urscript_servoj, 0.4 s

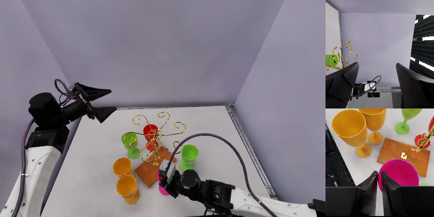R joints 63 62 36 -1 3 1, 157 1 169, 44 78 -44, 87 -49 1, 6. L joints 6 76 80 -4 54 -91, 356 181 462, 67 -75 0, 1 0 100, 79. Camera -51 6 831, 69 -3 -72, -5 -100 0
servoj([1.0950, 1.0757, 0.6370, -0.0191, 0.0449, 0.0214]) # right
rq_move(234) # right
servoj([0.1042, 1.3222, 1.3959, -0.0705, 0.9480, -1.5854]) # left
rq_move(0) # left

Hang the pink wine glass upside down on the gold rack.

servoj([1.0960, 1.0480, 0.7691, -0.1830, 0.0528, 0.0302]) # right
rq_move(255) # right
